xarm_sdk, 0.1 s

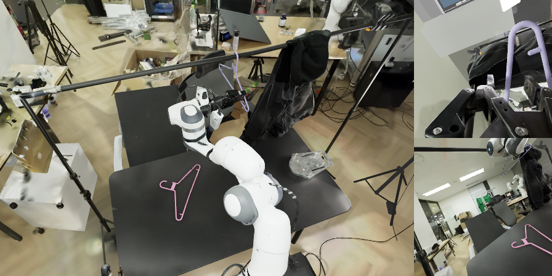R 736 -192 611, 9 -100 2, 39 2 -92, 46. Camera -96 239 1380, 62 -20 -76, -30 -96 1
arm.set_servo_cartesian([735.7, -192.3, 611.4, -88.8, 23.2, -174.5])
arm.set_gripper_position(446)

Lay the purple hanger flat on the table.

arm.set_servo_cartesian([741.3, -192.5, 614.5, -89.6, 21.2, -176.5])
arm.set_gripper_position(441)
